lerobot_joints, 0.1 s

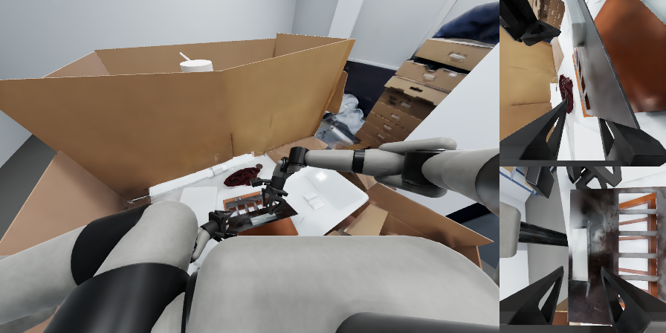R joints -52 33 -75 -95 19 35 -75, 336 -12 164, -61 32 -73, 79 25 -56, 61. L joints 20 88 -37 -135 -39 4 15, 316 143 117, 64 -59 -49, -58 4 -81, 47. Torso joints 704. Base. Camera 65 60 693, 69 1 -72, 0 -100 -1
{"right_j1.pos": -52.2, "right_j2.pos": 33.1, "right_j3.pos": -74.9, "right_j4.pos": -95.4, "right_j5.pos": 19.0, "right_j6.pos": 35.1, "right_j7.pos": -75.0, "right_grip.pos": 68, "left_j1.pos": 20.1, "left_j2.pos": 88.5, "left_j3.pos": -37.1, "left_j4.pos": -135.1, "left_j5.pos": -39.3, "left_j6.pos": 3.7, "left_j7.pos": 15.3, "left_grip.pos": 52, "t1.pos": 704.1, "forward.pos": 0.0, "left.pos": 0.0, "turn_left.pos": 0.0}

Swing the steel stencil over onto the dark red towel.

{"right_j1.pos": -54.4, "right_j2.pos": 35.1, "right_j3.pos": -74.2, "right_j4.pos": -96.7, "right_j5.pos": 19.9, "right_j6.pos": 34.5, "right_j7.pos": -76.7, "right_grip.pos": 69, "left_j1.pos": 19.5, "left_j2.pos": 88.8, "left_j3.pos": -37.0, "left_j4.pos": -135.3, "left_j5.pos": -38.1, "left_j6.pos": 3.1, "left_j7.pos": 15.6, "left_grip.pos": 52, "t1.pos": 704.1, "forward.pos": 0.0, "left.pos": 0.0, "turn_left.pos": 0.0}
